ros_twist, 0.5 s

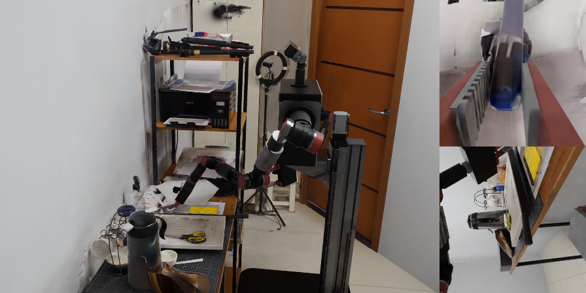R 115 -196 120, 80 57 -17, -14 -10 -98, 70. L 539 4 53, 52 -17 -84, -10 -99 13, 18. Camera 84 1768 1005, 13 -93 -34, -99 -14 0

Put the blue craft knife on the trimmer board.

right_twist: {linear: {x: 0.000, y: 0.000, z: 0.000}, angular: {x: 0.00, y: 0.00, z: 0.00}}
right_gripper: {position: 0.070}
left_twist: {linear: {x: -0.017, y: 0.005, z: 0.029}, angular: {x: 0.00, y: 0.01, z: 0.00}}
left_gripper: {position: 0.000}
